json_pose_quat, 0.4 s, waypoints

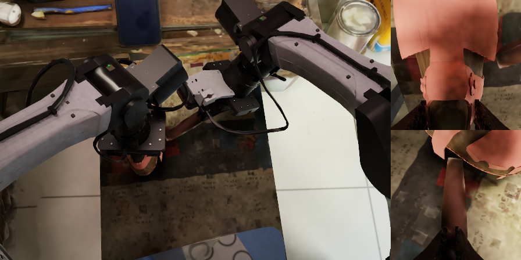R 292 -1 65, -31 55 -77, 87 50 1, 9. L 225 112 87, -1 1 -100, -1 -100 -1, 39. Camera 0 -3 860, 31 2 -95, 0 -100 -2
{"right": {"position": [0.292, -0.001, 0.065], "rotation": [0.289, -0.470, -0.816, -0.172], "gripper": 0.009}, "left": {"position": [0.225, 0.112, 0.087], "rotation": [0.004, -1.000, 0.006, 0.004], "gripper": 0.039}}

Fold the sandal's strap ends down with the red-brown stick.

{"right": {"position": [0.294, -0.007, 0.058], "rotation": [0.285, -0.479, -0.814, -0.165], "gripper": 0.000}, "left": {"position": [0.227, 0.115, 0.088], "rotation": [0.005, -1.000, 0.010, 0.004], "gripper": 0.000}}
